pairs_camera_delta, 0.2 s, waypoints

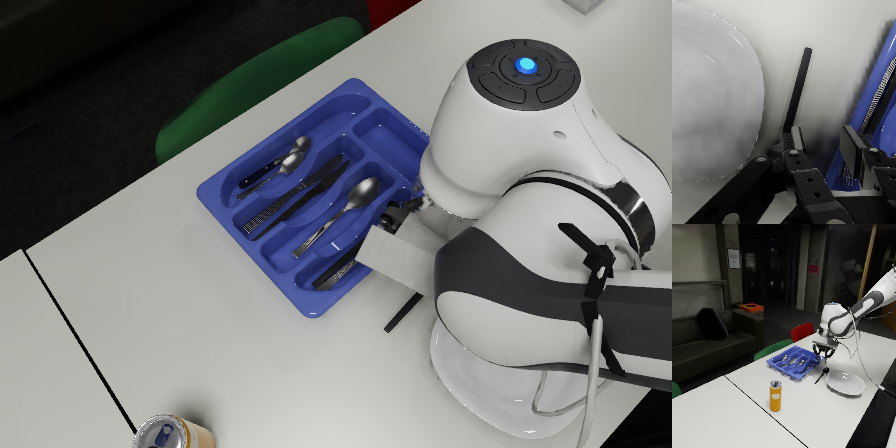R 109 49 637, -4 43 90, -88 -45 18, 32. Camera 728, 0 -45 -89

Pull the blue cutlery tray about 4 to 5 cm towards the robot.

position x=-18 y=-15 z=+39 rotation rx=-0.6 ry=+5.3 rz=+7.3 grip=+1
